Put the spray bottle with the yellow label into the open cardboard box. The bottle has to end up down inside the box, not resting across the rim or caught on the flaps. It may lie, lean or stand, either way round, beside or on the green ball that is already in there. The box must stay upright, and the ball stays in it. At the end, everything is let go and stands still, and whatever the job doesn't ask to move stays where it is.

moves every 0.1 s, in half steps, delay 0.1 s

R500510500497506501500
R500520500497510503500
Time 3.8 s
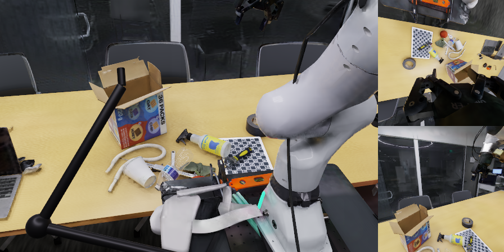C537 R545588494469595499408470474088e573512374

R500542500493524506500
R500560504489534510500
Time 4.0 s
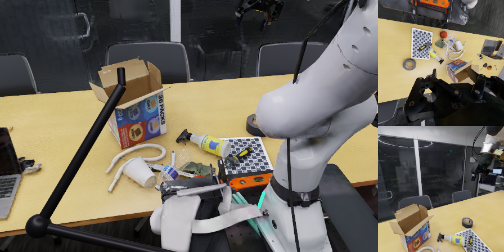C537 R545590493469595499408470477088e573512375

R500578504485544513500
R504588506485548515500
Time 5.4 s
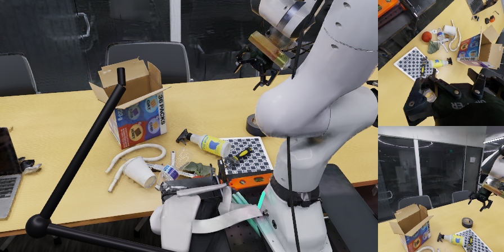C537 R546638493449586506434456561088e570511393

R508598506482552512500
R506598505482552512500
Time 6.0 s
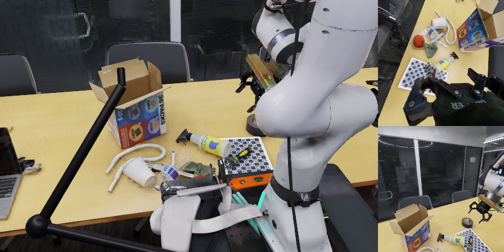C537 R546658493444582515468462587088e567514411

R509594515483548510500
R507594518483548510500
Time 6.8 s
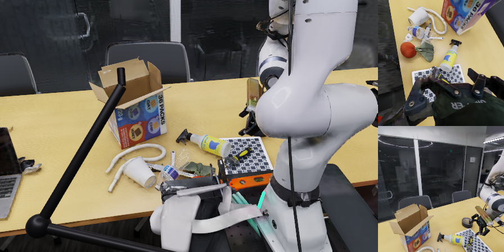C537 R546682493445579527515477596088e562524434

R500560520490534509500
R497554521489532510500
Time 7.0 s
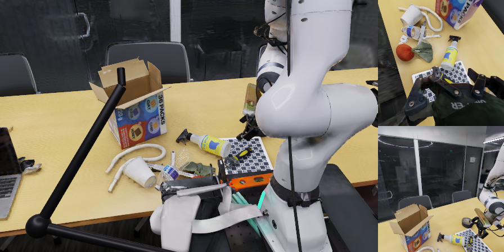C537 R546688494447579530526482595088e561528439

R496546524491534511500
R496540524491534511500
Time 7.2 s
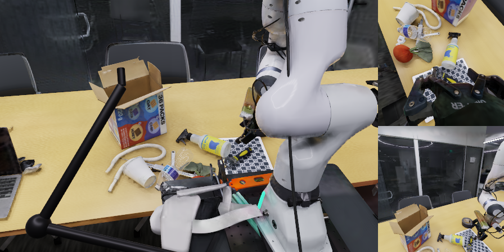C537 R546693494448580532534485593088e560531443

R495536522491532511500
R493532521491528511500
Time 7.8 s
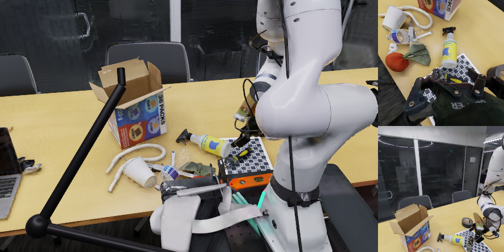C537 R545699496451580535549492587088e559536447

R494518517496522509500
R494514517496518509500
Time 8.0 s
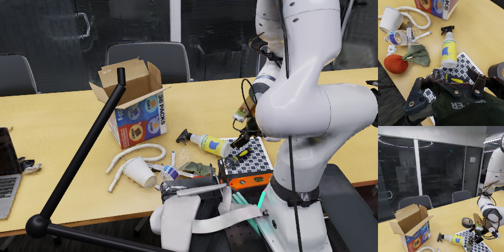C537 R545700496452580536554494584088e559537449

R497508516497512507500
R498504514499510506500
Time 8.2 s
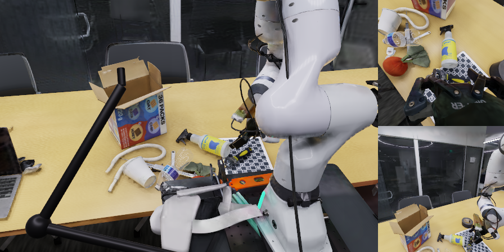C537 R545701496452580537555495583088e559538449

R500500515500508504500
R499500513500508504500
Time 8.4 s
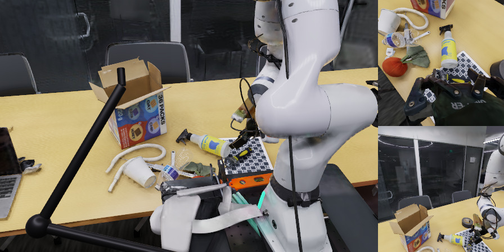C537 R545702496452580537556496583088e559538450

R499500513500506504500
R500500509500506504500
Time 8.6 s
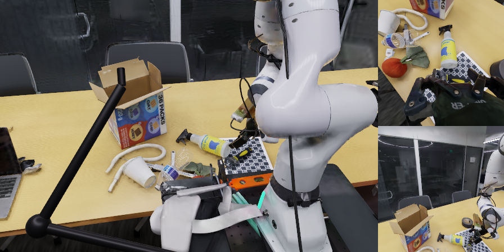C537 R544701497452579537557496582088e559539450

R499500506
hold
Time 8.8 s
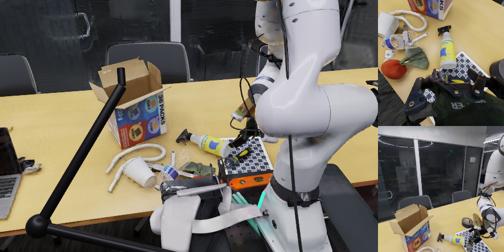C537 R545701498451579538558497581088e559539450

hold
hold
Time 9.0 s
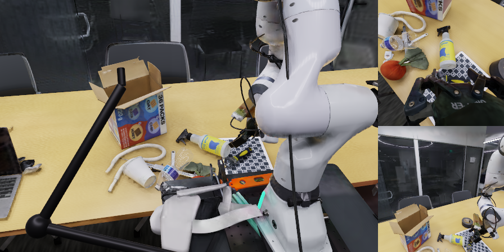C537 R545702498451578538559497581088e560539450

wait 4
R494510504
R487520510
R473542521
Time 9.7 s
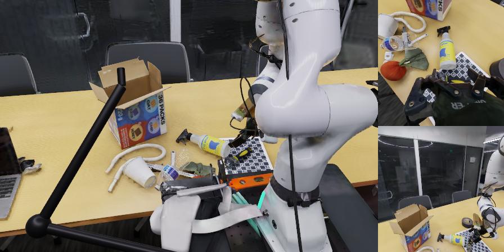C537 R544702498451578539559497580088e560540451

R462564531499496497500
R466560527
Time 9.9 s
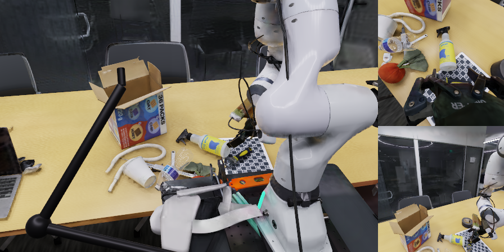C537 R542704500451578539560498580088e559542453

R466566527500494496500
R472564524500496496500
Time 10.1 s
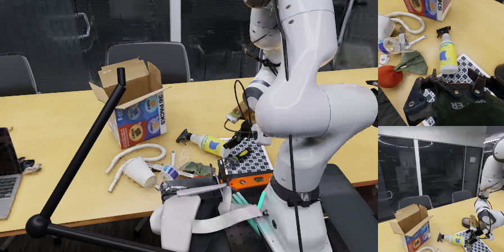C537 R539708502450578538559498581088e557546455

R476560524
R484546517501496494500
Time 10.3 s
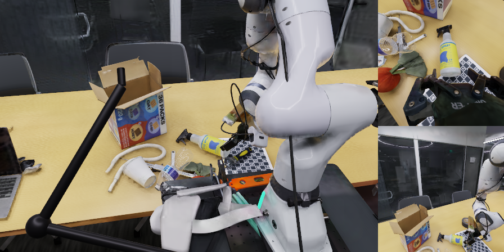C537 R536712504450578538559498580088e555549457

R487540514501496494500
R490534513501496494500
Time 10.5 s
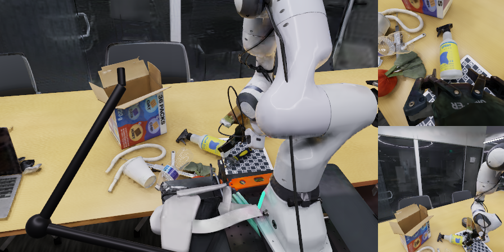C537 R535715505450578538559499580088e554552459

R491530511501496494500
R491528509501496494500
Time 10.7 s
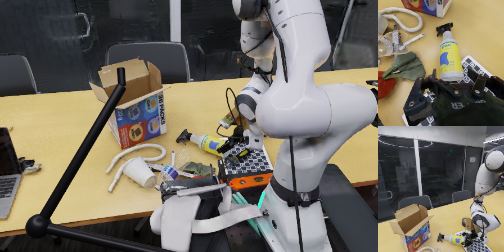C537 R534717507450578538560499580088e554554460

R496522505501496494500
R497520503501496494500
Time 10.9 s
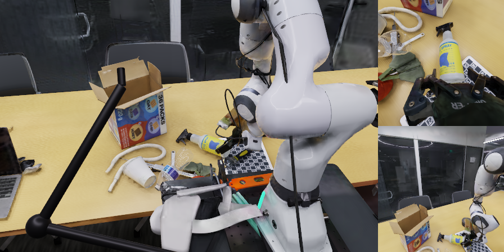C537 R533718507450578538560499580088e553556461

R497520503501496494500
R496520505501496494500
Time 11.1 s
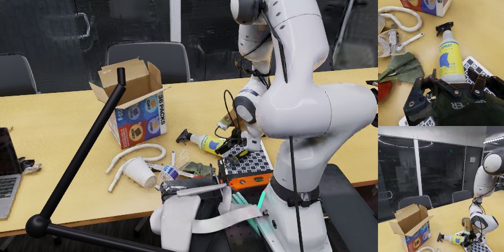C537 R532719508450578538560499580088e553557461

R496522505501496494500
R497518501501496494500
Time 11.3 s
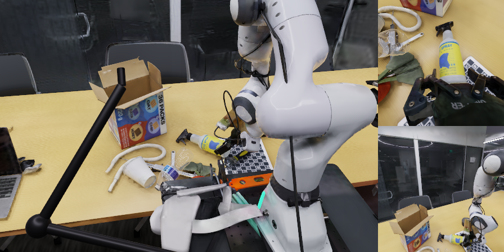C537 R532720508450577539560499580088e553557461

R500514500501496494500
R503510497501496494500
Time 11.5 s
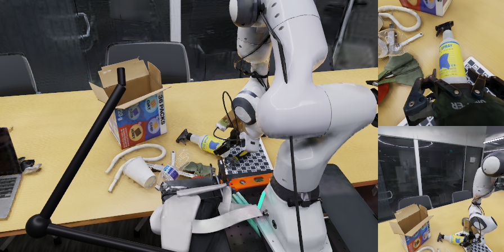C537 R531721508450577539560499580088e552558462

R503506497501496494500
R503504497501496494500
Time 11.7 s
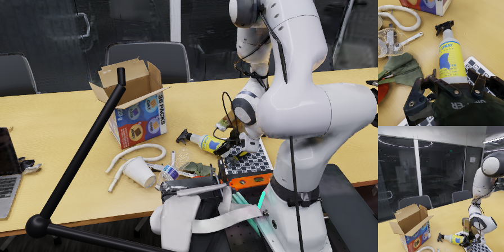C537 R531721509450577538560499580088e552559462

R503504497501496492500
R503504497501496494500
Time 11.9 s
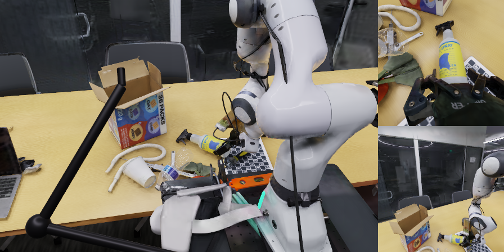C537 R531721509450577539560498580088e552559462

R504504495501496494500
R505504498
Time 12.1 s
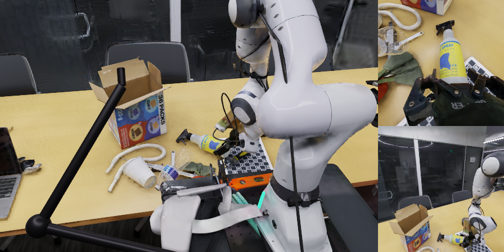C537 R531722508451578538558497581088e552559462

R504502500
R506502501
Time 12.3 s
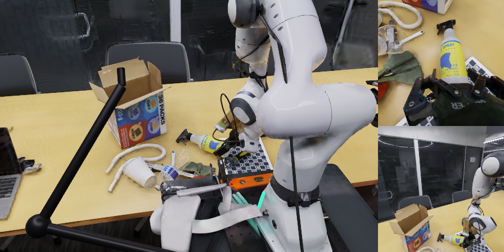C537 R531722508451578538558497581088e551559462

R504500502
hold
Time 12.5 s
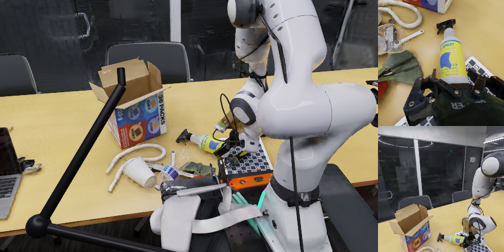C537 R532722508451579538558496582088e551559462

hold
hold
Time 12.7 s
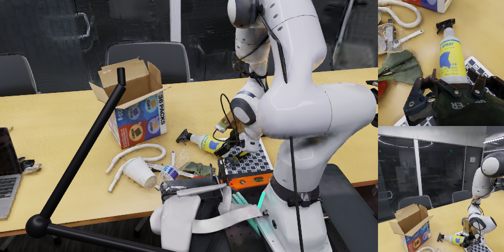C537 R532722508452579538558496581088e551559462

hold
R500500500500500500460
R500500500500500500460
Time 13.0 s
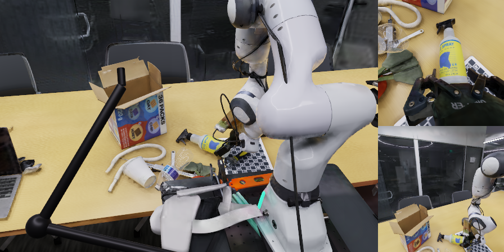C537 R532722508452579538558496582085e551559462

R500500500500500500460
R500500500500500500460
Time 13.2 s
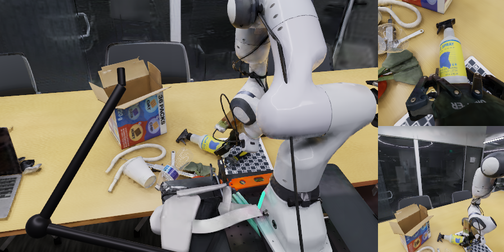C537 R532722508452579538558496582067e551559462

R500500500500500500460
R501500498500500500460
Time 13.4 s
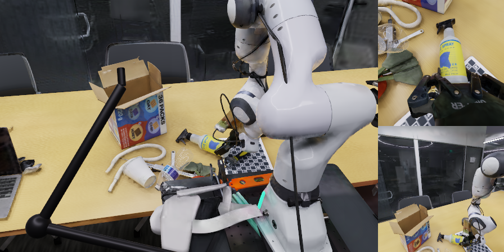C537 R532722508452579538558496582066e551559462

R501500498500500500460
hold
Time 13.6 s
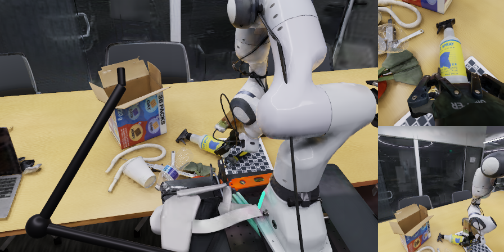C537 R532722508452579538558496582066e551559462

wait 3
R502484496
R502466495500498500490
R505426489503488493490
R507386484506478487490
R504354477510466483490
